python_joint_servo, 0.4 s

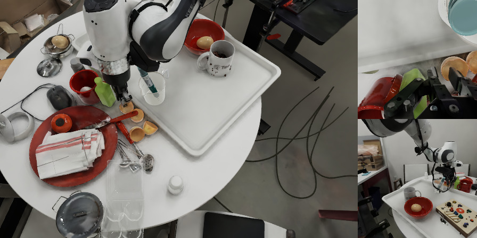R joints 0 78 -4 -52 4 136 7, 790 -22 41, 11 0 -99, 16 99 2, 27. Camera 920 393 684, -31 -34 -89, -75 66 0
arm.servo_j([0.002, 1.353, -0.066, -0.908, 0.072, 2.374, 0.114])
arm.gripper.move(0.027)

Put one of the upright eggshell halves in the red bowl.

arm.servo_j([0.006, 1.342, -0.066, -0.972, 0.072, 2.470, 0.114])
arm.gripper.move(0.026)
